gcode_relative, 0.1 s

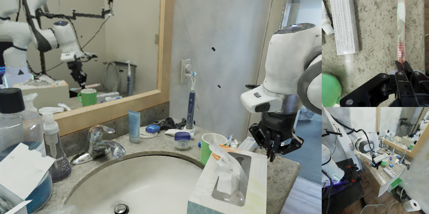R 405 -163 71, 3 -25 -97, -100 -5 -2, 7. Camera 242 426 386, 68 -65 -33, -68 -73 4

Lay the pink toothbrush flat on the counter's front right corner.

G91 G1 X-0.3 Y0.0 Z-5.6 A-0.2 B-0.1 C0.1 S0.0
